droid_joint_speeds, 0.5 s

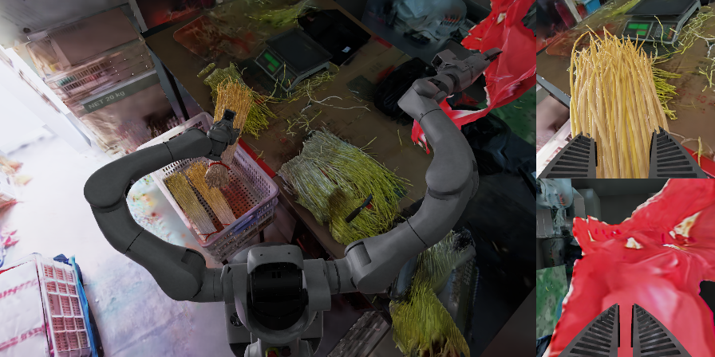R joints 102 -45 -163 -79 65 -62 -22, 636 -766 544, 50 -87 -4, -2 -5 100, 16. L joints -81 50 125 -118 -131 31 49, 650 149 225, 73 -3 -69, -31 -91 -29, 73. Camera -95 23 1179, 46 -2 -89, -6 -100 -1

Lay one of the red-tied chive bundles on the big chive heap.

[0.00, 0.00, 0.00, 0.00, 0.00, 0.00, 0.00, 0.89, 0.66, -0.79, -0.55, 0.43, 0.28, -0.02, -0.24, 0.73]
